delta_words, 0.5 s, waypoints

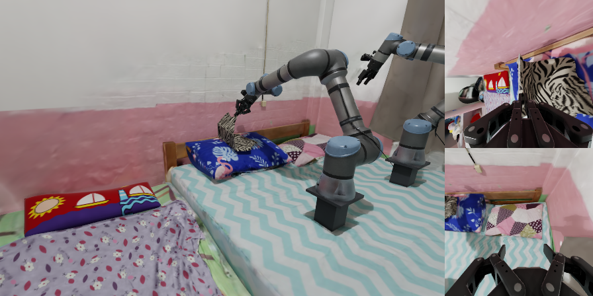R 928 66 1566, -23 89 40, 86 -1 51, 87. L 93 258 1492, -65 76 -10, 69 64 35, 9. Camera 612, 0 31 95, 100 0 0

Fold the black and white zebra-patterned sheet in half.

L right 35 down 15 away 15 tipnear 1 close 9
